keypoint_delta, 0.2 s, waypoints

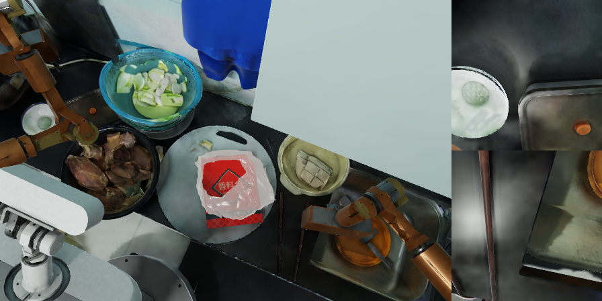R 274 1002 83, -6 100 -7, 98 4 -18, 84. L -550 921 538, 0 100 1, 93 -1 36, 84. Camera 1074, 0 95 30, 100 0 0

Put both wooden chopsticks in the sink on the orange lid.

R450490500500500499500500501 L500500500500500500500500499
